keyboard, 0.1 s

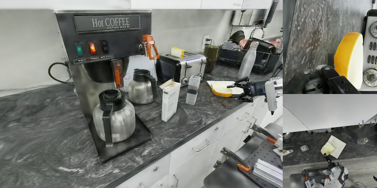R 485 379 670, -76 41 50, -34 -91 24, 57. Camera 426, -1 49 87, 100 3 0

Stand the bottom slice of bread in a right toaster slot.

> x1
